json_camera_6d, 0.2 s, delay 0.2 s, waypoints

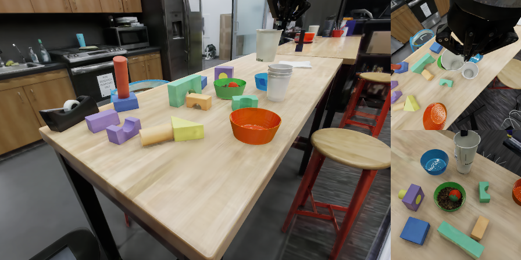R 259 -301 606, -13 88 46, 97 3 22, 3. Camera 262, -4 -87 -49
{"arm": {"position": [0.259, -0.301, 0.606], "rotation": [-0.180, -0.477, 0.860, 0.975, 0.030, 0.220], "gripper": 0.003}}

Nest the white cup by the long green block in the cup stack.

{"arm": {"position": [0.297, -0.304, 0.605], "rotation": [-0.196, -0.472, 0.860, 0.975, 0.001, 0.223], "gripper": 0.002}}
